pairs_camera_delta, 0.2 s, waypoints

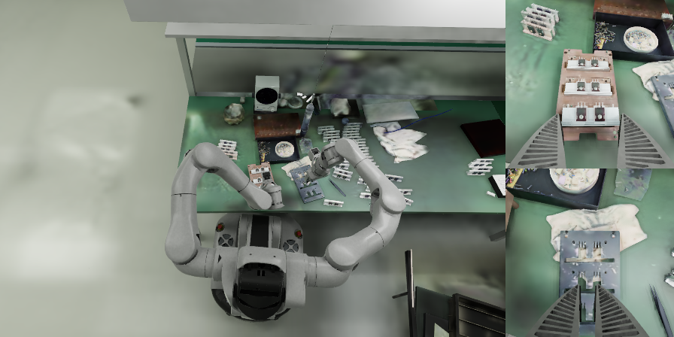R 288 60 1496, -10 35 93, 94 -26 20, 21. L 64 103 1451, -5 -1 100, 98 -18 4, 90. Camera 1378, 2 -51 -86

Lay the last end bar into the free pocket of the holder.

R: position x=+0 y=-2 z=+0 rotation rx=+0.2 ry=+0.2 rz=+0.0 grip=-1 | L: position x=+0 y=+0 z=+0 rotation rx=+0.1 ry=+0.0 rz=+0.0 grip=-4
